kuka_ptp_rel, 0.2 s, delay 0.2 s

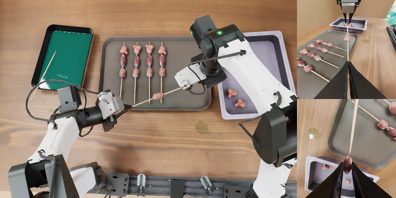R joints 28 119 102 -73 0 -95, 354 -60 113, 0 2 -100, 84 54 1, 20. L joints 20 75 25 -23 64 72, 236 173 103, 42 -81 -42, -89 -46 0, 3. Camera 32 53 880, 29 7 -95, 11 -99 -4

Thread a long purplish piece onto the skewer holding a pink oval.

R: PTP_REL {A1 2.80, A2 0.37, A3 1.14, A4 -0.60, A5 -0.43, A6 2.76}
R: GRIP(8.3)
L: PTP_REL {A1 -0.01, A2 -0.04, A3 -0.05, A4 0.09, A5 0.04, A6 -0.16}
L: GRIP(0.0)
